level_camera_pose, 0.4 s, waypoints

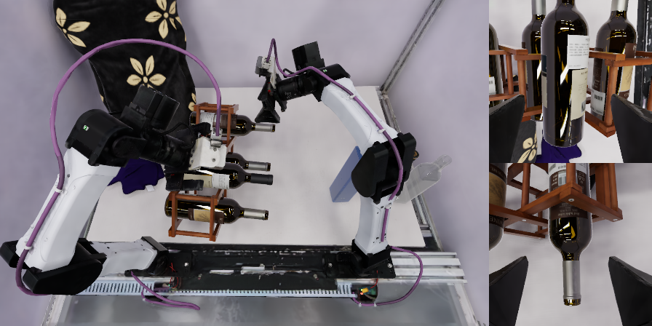R 26 600 534, -88 46 11, 13 0 99, 84. L -123 527 290, 59 79 15, -9 25 -96, 83. Camera 853, -3 87 49, 100 3 0
R506650384412546511513500599084 L469632323559579515491525404083

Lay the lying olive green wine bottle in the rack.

L468631321558580515492524403084
